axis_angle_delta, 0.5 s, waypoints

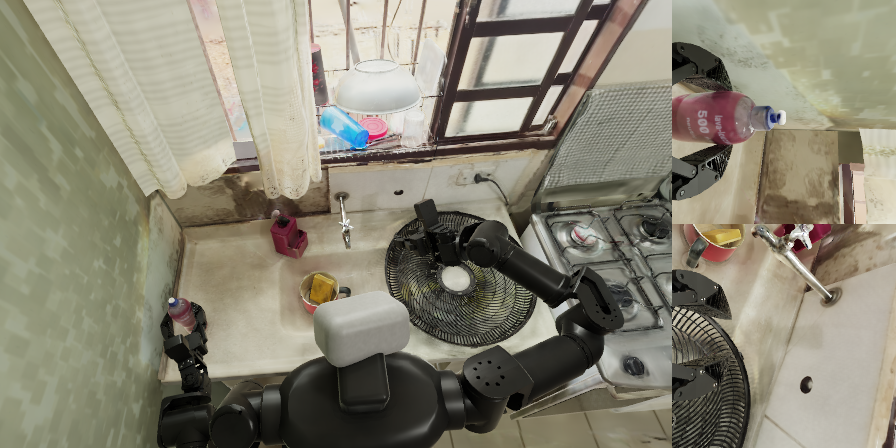R 519 -196 192, 64 28 -71, 41 -91 0, 41. L 338 485 165, 92 37 -16, 37 -93 0, 61. Camera -116 37 1213, 56 -2 -83, -7 -100 -2

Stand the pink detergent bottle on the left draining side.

right position: 0.0 0.0 0.0; rotation: -0.65 -0.46 -0.61 0.1; gripper: 4.2
left position: -0.6 0.4 -1.1; rotation: 0.06 0.97 0.22 0.5; gripper: 8.4
